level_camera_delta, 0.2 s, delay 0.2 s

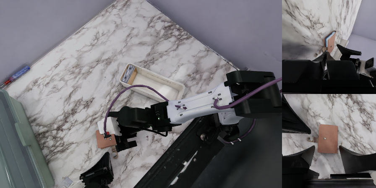R -93 704 64, -76 61 -25, -31 0 95, 87. L -134 706 -21, -26 58 78, -18 -82 55, 0. Camera 752, 0 95 31, 100 0 0

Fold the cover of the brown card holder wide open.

R505516502501502499501
